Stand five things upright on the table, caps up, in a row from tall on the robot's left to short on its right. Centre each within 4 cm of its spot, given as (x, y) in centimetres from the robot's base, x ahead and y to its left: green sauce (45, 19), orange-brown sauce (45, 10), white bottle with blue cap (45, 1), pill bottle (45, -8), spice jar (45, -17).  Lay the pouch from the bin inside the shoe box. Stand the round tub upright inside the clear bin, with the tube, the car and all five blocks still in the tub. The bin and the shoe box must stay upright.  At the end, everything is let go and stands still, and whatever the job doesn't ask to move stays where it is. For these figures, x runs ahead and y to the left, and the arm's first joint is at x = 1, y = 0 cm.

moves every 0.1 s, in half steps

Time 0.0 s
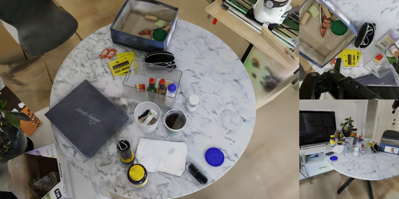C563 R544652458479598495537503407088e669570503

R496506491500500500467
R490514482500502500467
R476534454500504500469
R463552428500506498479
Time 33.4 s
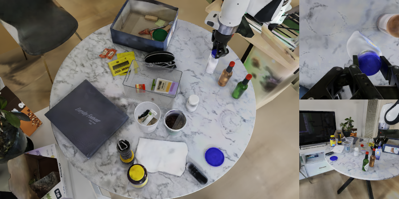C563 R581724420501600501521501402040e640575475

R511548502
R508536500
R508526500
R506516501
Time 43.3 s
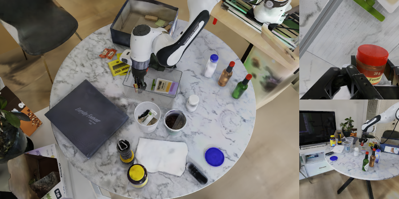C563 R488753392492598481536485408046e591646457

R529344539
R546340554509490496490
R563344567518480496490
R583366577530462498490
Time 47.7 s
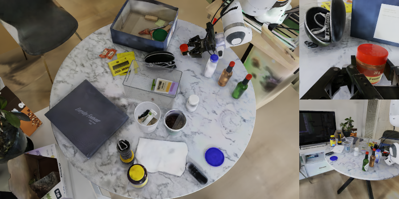C563 R548757454407538501501500600046e620615436

R505498505
R503498505
R503496505
R503496504
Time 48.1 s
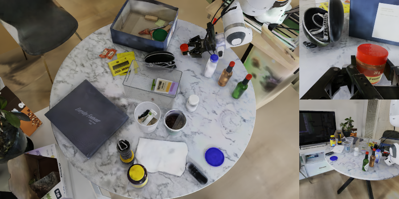C563 R548757455407537502503501600046e619615437

R502496502
hold
hold
hold
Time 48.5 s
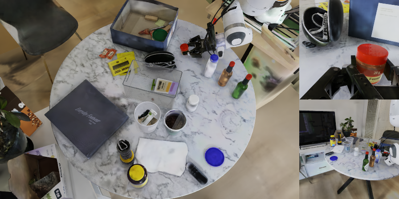C563 R548757455407537502503500600046e619615437

hold
hold
hold
hold
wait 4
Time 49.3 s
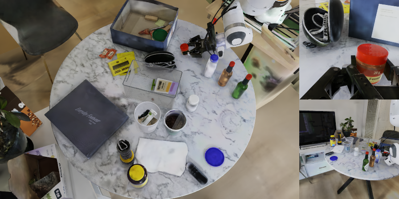C563 R548757455407537502502500600046e619614437

R500500500500500498525
R500502500500500498525
R500502500500500498525
R500502500500500498518
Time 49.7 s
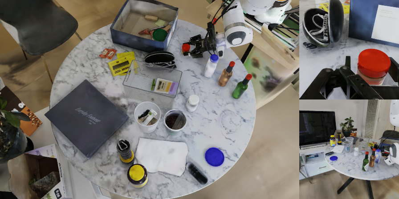C563 R548756455407537502503500600066e619614437

R500490500500500498509
R500478500
R500440500
R500408502
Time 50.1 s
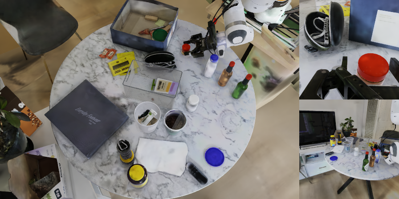C563 R548754455407537503503500600071e620612438

R495378497492510491500
R496358489485518487500
R489360476473534479500
R486368470466546472500
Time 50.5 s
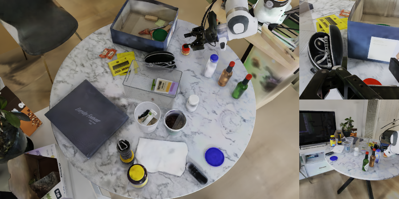C563 R546736453411543511515506599071e627592452

R477390460458556466500
R467408452454560465500
R453432440452562465500
R445452432452564465500
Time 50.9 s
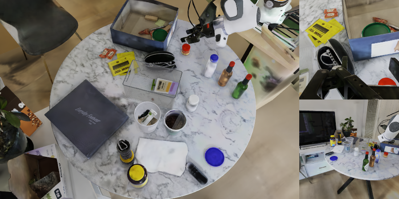C563 R544722448424561525544520587071e633580467

R437474425452564465460
R434490420454564465460
R431504416454562467460
R431516414456562464468
